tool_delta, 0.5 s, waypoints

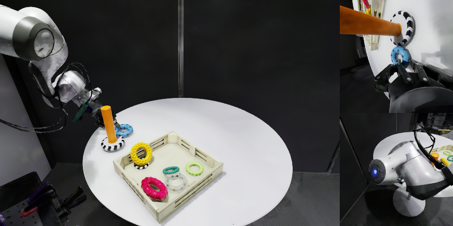R -281 542 835, 70 69 -21, -66 73 20, 37. Camera 568, -1 49 87, 100 2 0

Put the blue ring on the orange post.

R502501500499500500463
